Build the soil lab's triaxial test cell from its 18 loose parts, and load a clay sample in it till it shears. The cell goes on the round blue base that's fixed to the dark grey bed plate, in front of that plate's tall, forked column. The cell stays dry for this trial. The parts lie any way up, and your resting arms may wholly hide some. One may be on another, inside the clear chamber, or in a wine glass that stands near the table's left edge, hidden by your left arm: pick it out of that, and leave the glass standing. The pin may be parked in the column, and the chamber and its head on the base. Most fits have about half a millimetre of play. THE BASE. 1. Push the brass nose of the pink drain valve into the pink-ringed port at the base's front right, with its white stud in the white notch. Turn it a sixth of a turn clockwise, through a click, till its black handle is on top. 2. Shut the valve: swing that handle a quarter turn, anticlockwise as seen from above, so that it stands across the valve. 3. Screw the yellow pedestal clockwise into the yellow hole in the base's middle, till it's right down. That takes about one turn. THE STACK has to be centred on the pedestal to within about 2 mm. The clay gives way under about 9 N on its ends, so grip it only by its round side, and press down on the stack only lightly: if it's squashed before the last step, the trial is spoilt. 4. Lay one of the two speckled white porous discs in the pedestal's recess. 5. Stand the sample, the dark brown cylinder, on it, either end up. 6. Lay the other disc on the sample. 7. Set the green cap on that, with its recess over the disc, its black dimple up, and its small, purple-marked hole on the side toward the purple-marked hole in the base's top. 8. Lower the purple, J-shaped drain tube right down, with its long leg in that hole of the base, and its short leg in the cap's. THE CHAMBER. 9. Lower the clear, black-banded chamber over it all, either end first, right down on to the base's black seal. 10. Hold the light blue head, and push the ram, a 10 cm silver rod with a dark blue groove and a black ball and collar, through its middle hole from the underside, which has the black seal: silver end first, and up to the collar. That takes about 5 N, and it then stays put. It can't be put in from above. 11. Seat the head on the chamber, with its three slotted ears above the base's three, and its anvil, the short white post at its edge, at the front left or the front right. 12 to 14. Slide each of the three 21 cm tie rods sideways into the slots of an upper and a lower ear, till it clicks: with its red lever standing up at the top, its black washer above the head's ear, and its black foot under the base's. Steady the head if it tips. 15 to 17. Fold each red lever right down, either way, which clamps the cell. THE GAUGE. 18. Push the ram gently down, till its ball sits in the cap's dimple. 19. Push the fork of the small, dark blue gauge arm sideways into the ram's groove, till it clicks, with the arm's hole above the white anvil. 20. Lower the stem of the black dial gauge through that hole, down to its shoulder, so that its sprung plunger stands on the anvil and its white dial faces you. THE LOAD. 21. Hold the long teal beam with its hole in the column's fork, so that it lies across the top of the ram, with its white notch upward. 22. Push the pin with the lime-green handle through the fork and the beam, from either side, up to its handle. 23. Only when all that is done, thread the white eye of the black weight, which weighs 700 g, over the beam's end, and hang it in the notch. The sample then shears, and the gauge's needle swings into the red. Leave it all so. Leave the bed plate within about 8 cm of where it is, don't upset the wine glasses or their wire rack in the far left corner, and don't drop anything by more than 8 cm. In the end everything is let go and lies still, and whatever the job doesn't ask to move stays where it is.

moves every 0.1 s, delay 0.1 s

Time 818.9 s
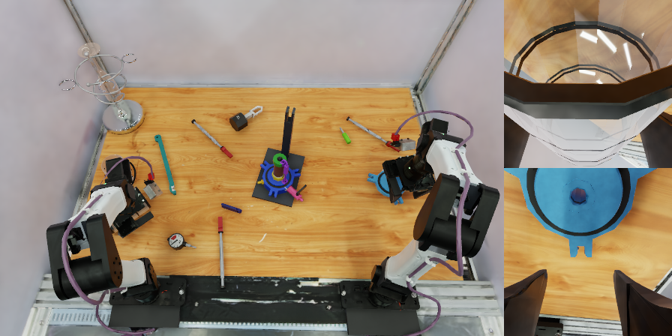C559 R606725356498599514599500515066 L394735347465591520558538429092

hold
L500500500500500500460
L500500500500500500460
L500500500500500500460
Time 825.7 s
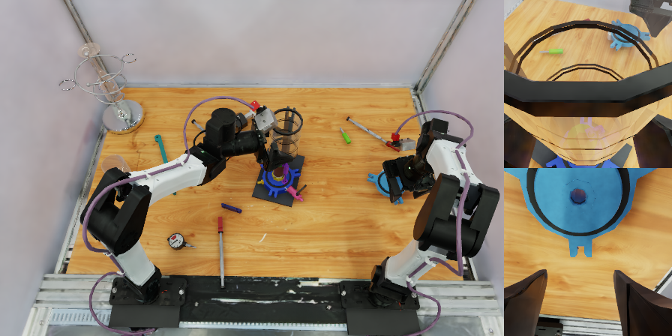C559 R606725356498599514599500515066 L523686378595514527527501404078

L499503500
L499504500
L499504500
L499504500
L499504500
L499504500
L499506502501500499490
L499509504503500498490
L499517505503500498490
L499526504
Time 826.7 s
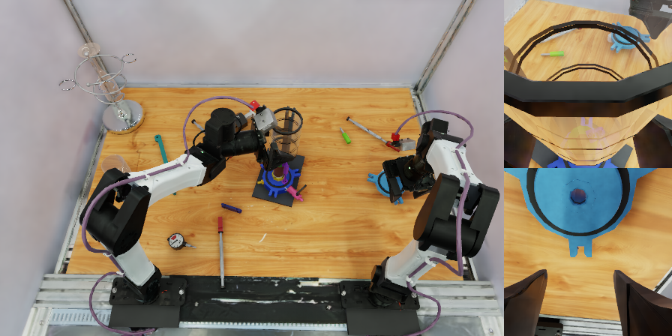C559 R606725356498599514599500515066 L523685378596512527527502404078

L500534503
L500540504499500502490
L501542503
L502540502
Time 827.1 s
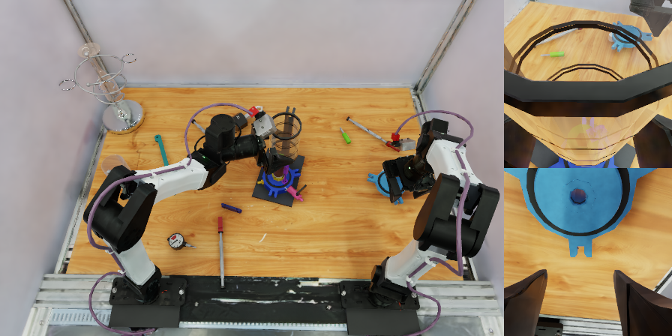C559 R606725356498599514599500515066 L523691378596511526526503404078

L501539501
L500539502
L499539503500499501490
L500538503
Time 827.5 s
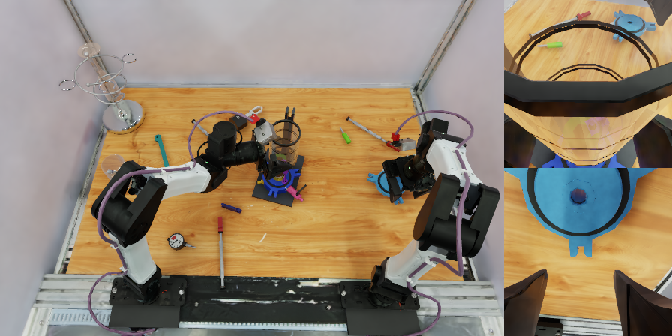C559 R606725356498599514599500515066 L523699378596512526526503404078

L499537503
L499537502501499501490
L499538501
L498538501
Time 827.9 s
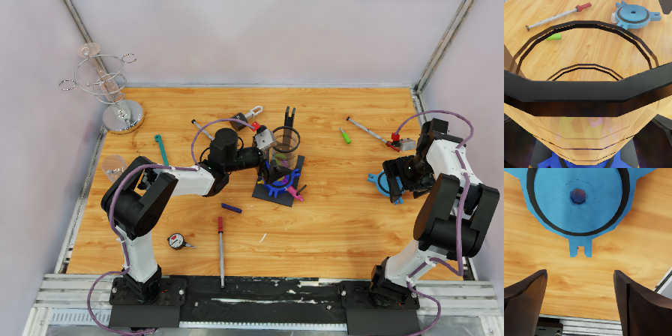C559 R606725356498599514599500515066 L523706379596512526526505404078

L497539502500499502490
L495540503
L494540503498499503490
L493540501496499504490
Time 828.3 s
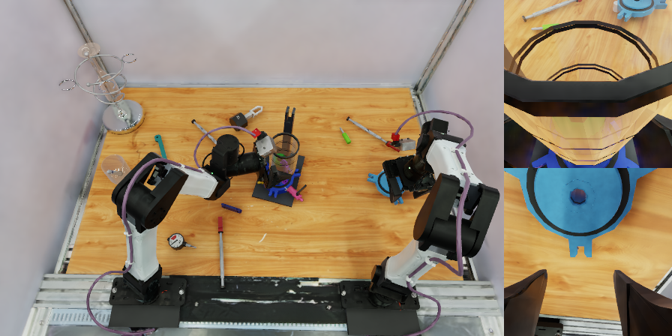C559 R606725356498599514599500515066 L524713379596513526526505404078

L493534499496499504490
L493528500497499503490
L493524500498499502490
L493522501
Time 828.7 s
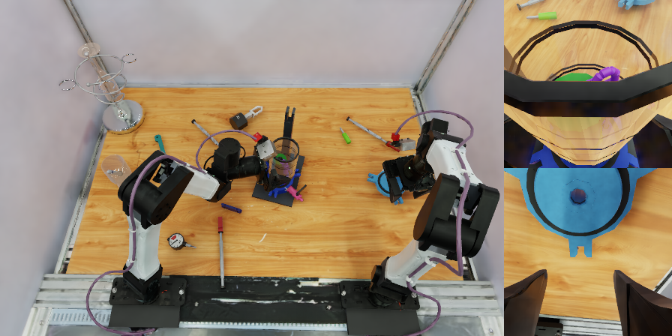C559 R606725356498599514599500515066 L523717379595515526526505403078

L493522500
L493521500498499502490
L493520500498499502490
L493521499497499502490
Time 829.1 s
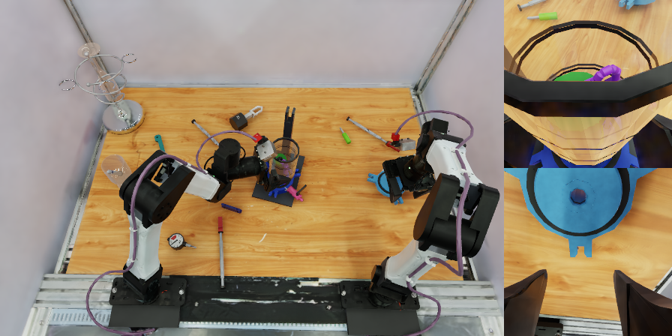C559 R606725356498599514599500515066 L524717379595514526526505404078

L493521499497499502490
L493519499497499502490
L495512501
L498502502
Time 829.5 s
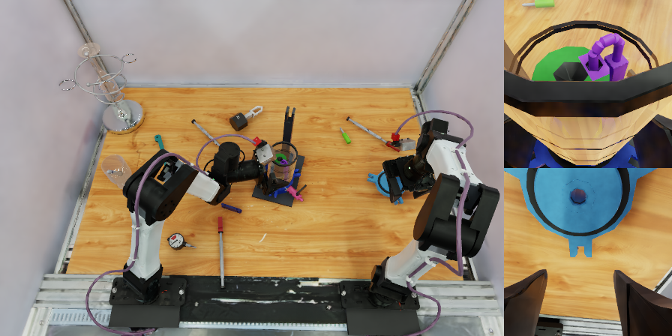C559 R606725356498599514599500515066 L522723379595518526526503404078

L500496502
L501496501
L501497500
L501498500
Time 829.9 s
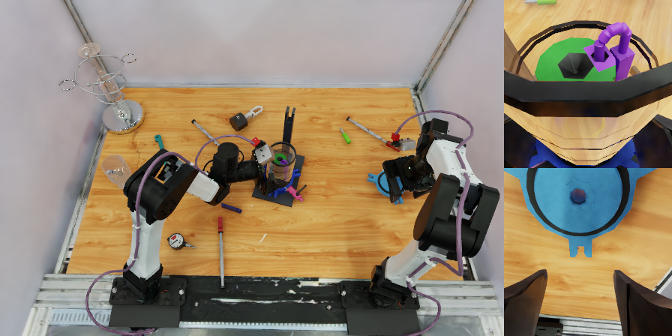C559 R606725356498599514599500515066 L522723379595516527527503404078

hold
hold
L500500500
L500502501
L500502501
L500502501
L500502501
L500502501
L500502501
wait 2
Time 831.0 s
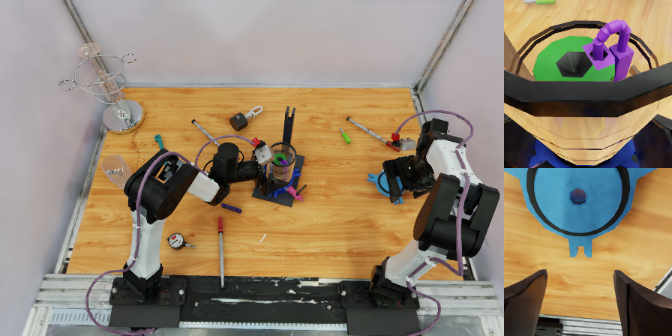C559 R606725356498599514599500515066 L522723379595517527526503404078

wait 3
L500500501
L500502501
L500503501
L500503501
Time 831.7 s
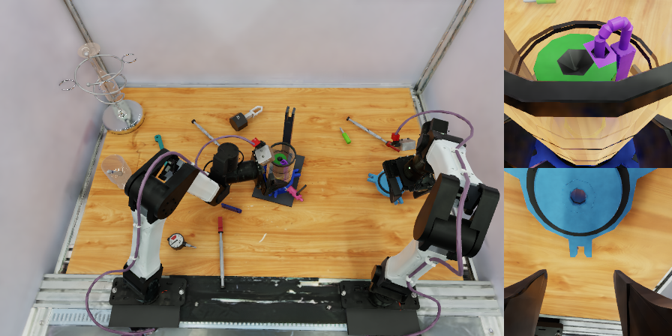C559 R606725356498599514599500515066 L521724379595517527527503404078

L500502501499500500490
L500501502
L500502501
L500502501
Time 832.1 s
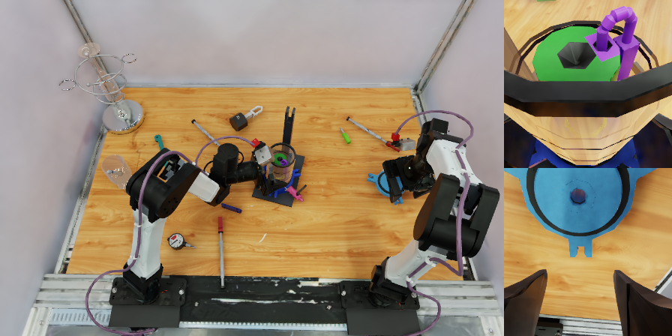C559 R606725356498599514599500515066 L521725379595517527527503404078

L500502501
hold
hold
hold
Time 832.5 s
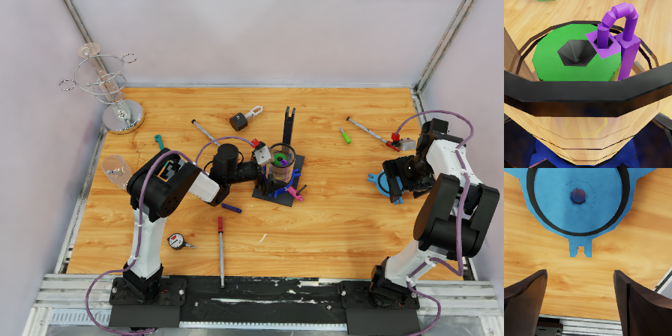C559 R606725356498599514599500515066 L521725379595516526526503404078

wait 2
L500501501499499501516
L500501501499499501516
L500501501499499501515
L498505498498499502500
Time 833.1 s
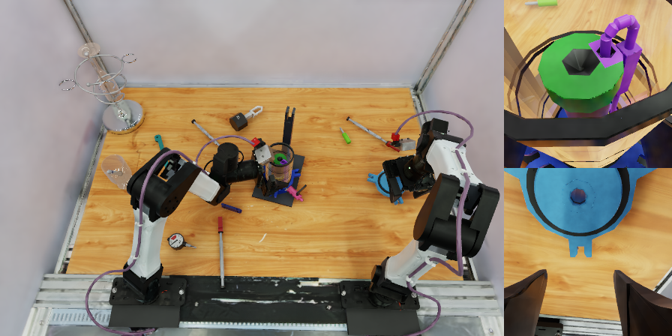C559 R606725356498599514599500515066 L522723381595514527526505404092

L497510496496499503500
L497510496496499503500
L497510496496499503500
L497509496496500503500
L497508496497500502500
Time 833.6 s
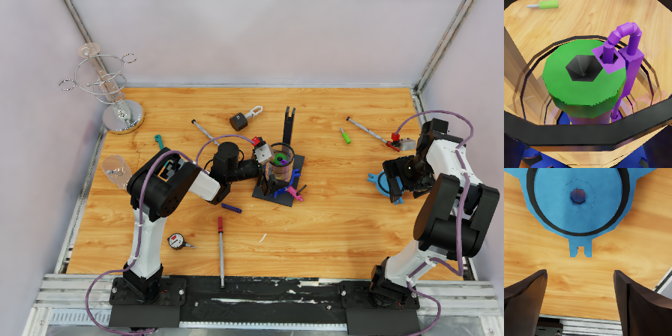C559 R606725356498599514599500515066 L522724381595515527527504404092

L498505496
L499503497
hold
hold
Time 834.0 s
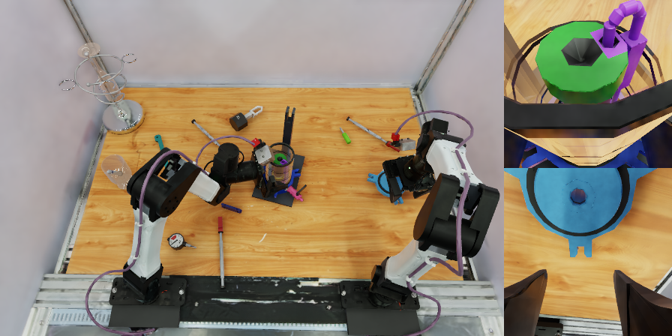C559 R606725356498599514599500515066 L521726380595518527527502404092

hold
hold
L500498500
hold
L500498500
L501498500
L501498500
L501498500
L501498500
L501498500
L500498500
L500498500
L501498500
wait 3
L499495498502502499500
L497492496504504498500
L492491493504504497500
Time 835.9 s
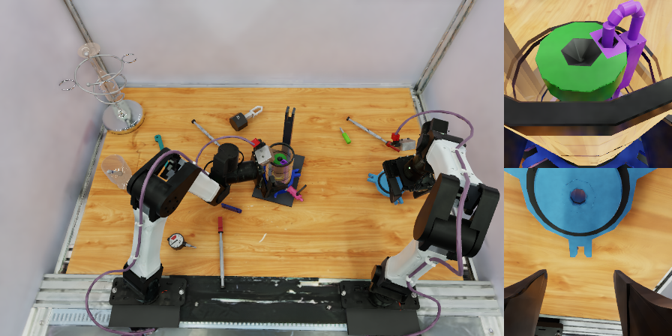C559 R606725356498599514599500515066 L521725379595517526526503404092

L486490492504504497500
L481489494504503498500
L479489495504502499500
L477496493500502501500
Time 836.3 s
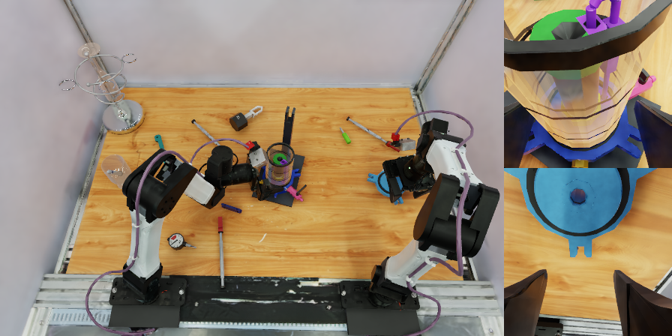C559 R606725356498599514599500515066 L516724377596515525525504403092

L476504489497503503500
L472507488495502504500
L468507487494502505500
L462502488492499506500
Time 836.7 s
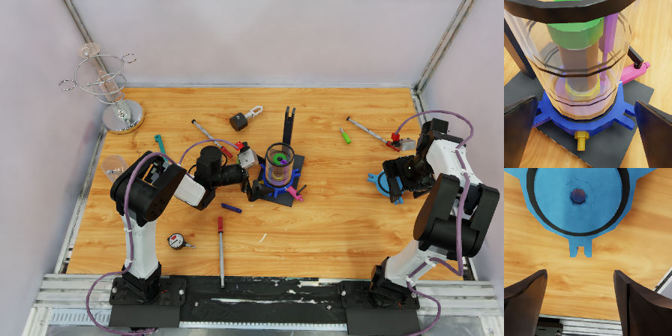C559 R606725356498599514599500515066 L509723375595517525525502403092

L457497491492496506500
L451495494490490508500
L447498496489485510500
L448502493486484512500
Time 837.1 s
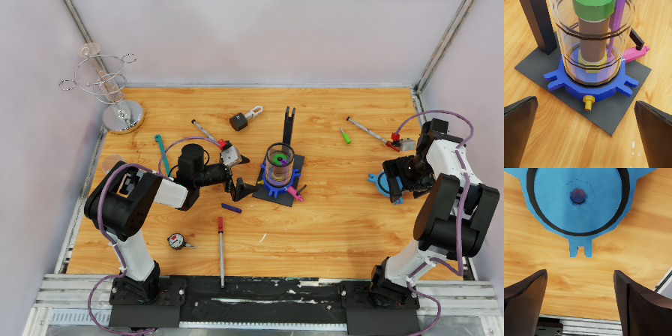C559 R606725356498599514599500515066 L495717374592521533534500406092

L449506490484483513500
L450510487482482514500
L450514484480482514500
L450516483479481515500
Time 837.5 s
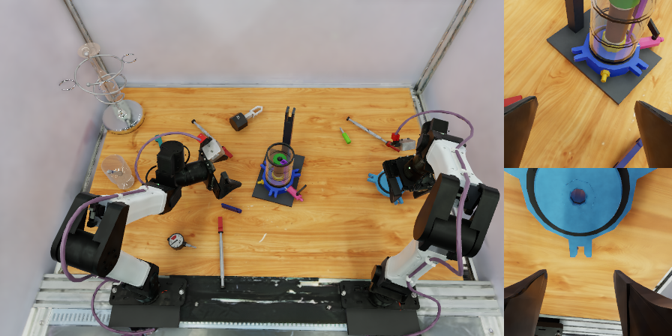C559 R606725356498599514599500515066 L481710374583530547550498413092

L450518482477480515500
L450517481476479515500
L450513482477479514500
L449506484477478514500
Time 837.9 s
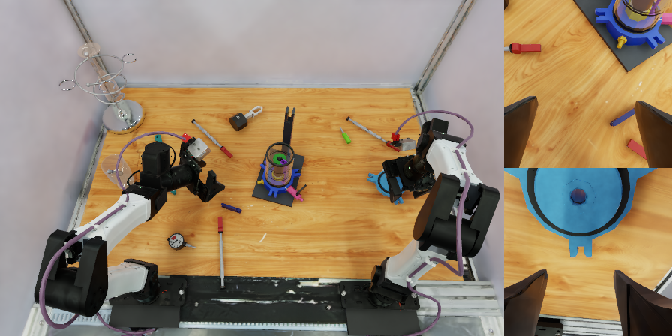C559 R606725356498599514599500515066 L468711370569547556566492426092

L449502484478478514500
L448502482476477515500
L447503479475477515500
L445503477473477515500
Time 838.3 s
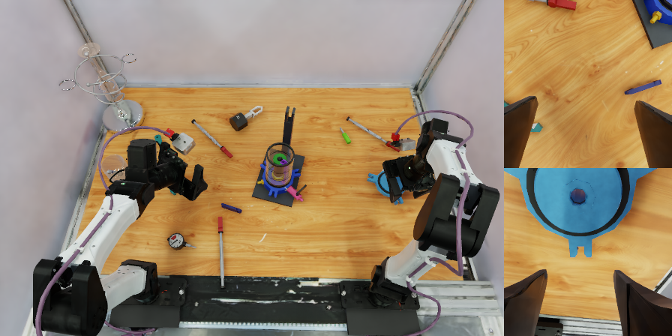C559 R606725356498599514599500515066 L454708368549562561581492442092

L444502476472476515500
L444500475471477514500
L444501475469478514500
L444503474468479513500
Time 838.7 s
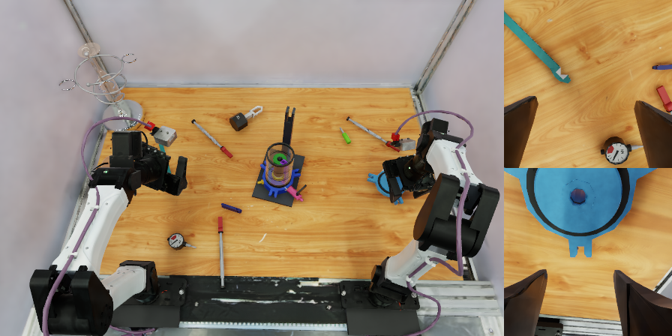C559 R606725356498599514599500515066 L437704365527578557593495464092

L444503473467480512500
L444501474467482511500
L444499476467483509500
L443498481469486507500
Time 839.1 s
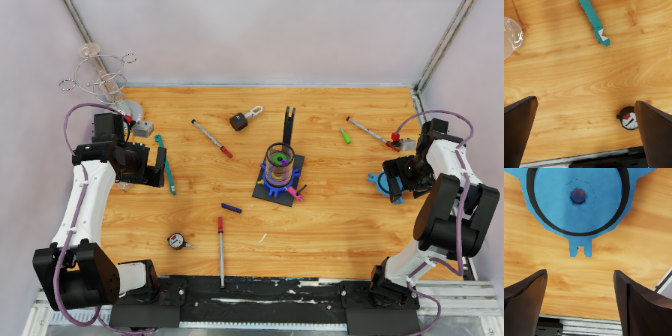C559 R606725356498599514599500515066 L420703363507591540599499485092

L442498484471489505500
L447498493477493502500
L452498500482496499500
L465499507488499498500
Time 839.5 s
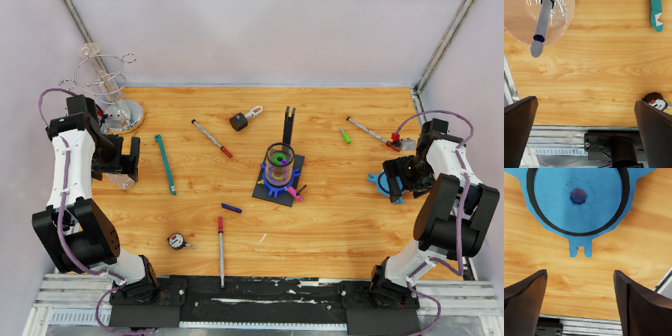C559 R606725356498599514599500515066 L402701365499597523600501499092

L474499512492500496500
L483500514495501497500
L487500516498500498500
L494502508497500498500
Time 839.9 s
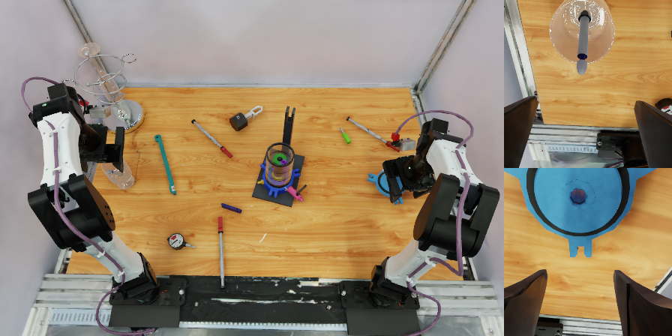C559 R606725356498599514599500515066 L394700372498597523600502501092

L498503502496500498500
L499504499496500498500
L500504498496500498500
L500505498496500497500
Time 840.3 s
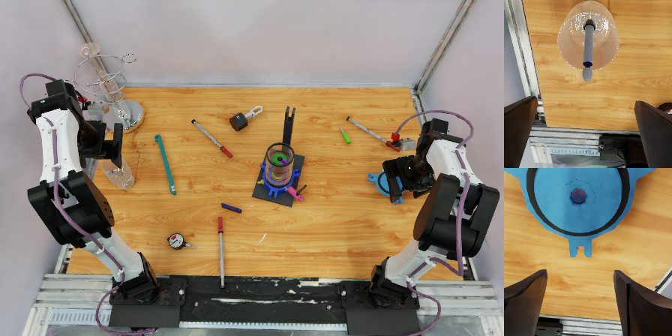C559 R606725356498599514599500515066 L394700373498597523600502501092

L500505498496500497500
L500505497496500497500
L501503496497500498500
L501501495
L501499497
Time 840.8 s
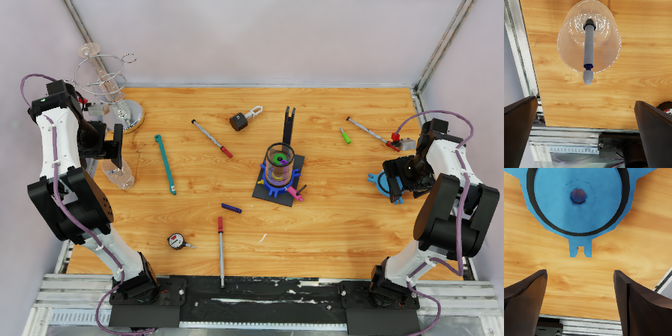C559 R606725356498599514599500515066 L394701373499598520600501501092

L501499499
hold
hold
hold
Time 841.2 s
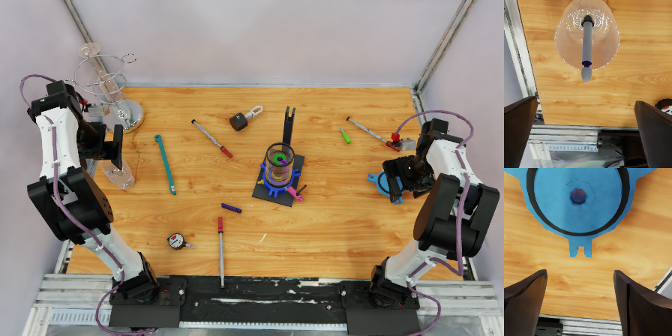C559 R606725356498599514599500515066 L394701373500598519600500501092

L500499500500501500460
L500499501500501500460
L500499500500500500460
L500500500500500500473
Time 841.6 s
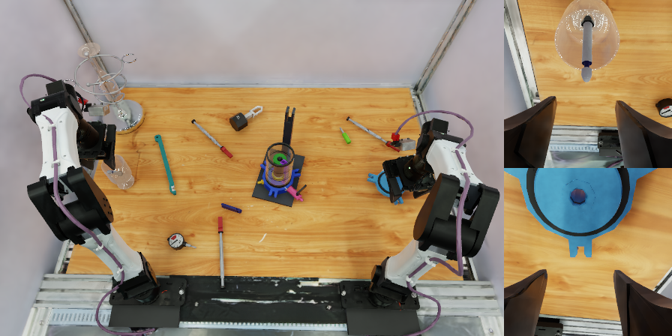C559 R606725356498599514599500515066 L394701373500598520600500500051

L500501500500500500477
L500501499500500500488
hold
hold
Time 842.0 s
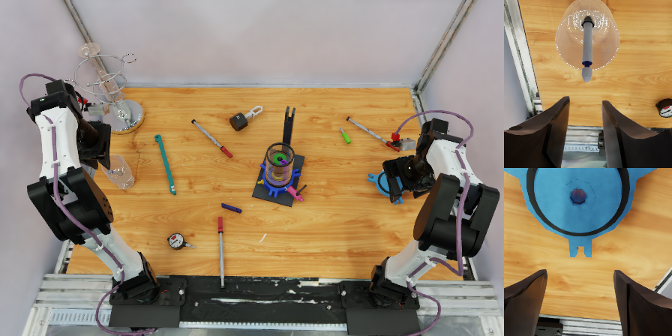C559 R606725356498599514599500515066 L394701373500598520600500500028

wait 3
L500506504
L500511508502500501500
L500516509
L500519509
L500518509
L501518509501501501500
